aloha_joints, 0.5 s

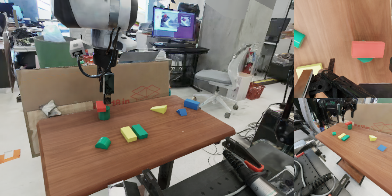R joints 38 47 -31 -96 35 136 89, 667 134 85, 3 4 -100, 99 -15 2, 84. Camera 121 301 339, 78 -47 -40, -49 -87 8
[0.661, 0.826, -0.539, -1.679, 0.603, 2.375, 1.555, 1.00]

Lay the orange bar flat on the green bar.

[0.657, 0.916, -0.559, -1.540, 0.574, 2.291, 1.658, 1.00]
